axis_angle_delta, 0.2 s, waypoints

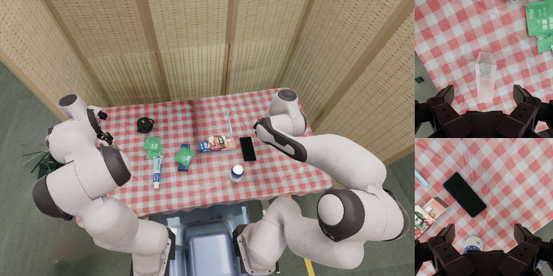R 434 -316 236, 1 1 -100, -58 -82 -1, 85. L 462 498 201, 1 1 -100, -30 -95 -1, 85. Camera -96 -2 1202, 49 -3 -87, -4 -100 1

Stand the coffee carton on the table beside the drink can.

right position: -0.1 0.1 -0.2; rotation: -0.30 0.14 0.94 1.2; gripper: 8.5
left position: -0.2 -0.3 0.0; rotation: -0.58 0.74 0.34 0.5
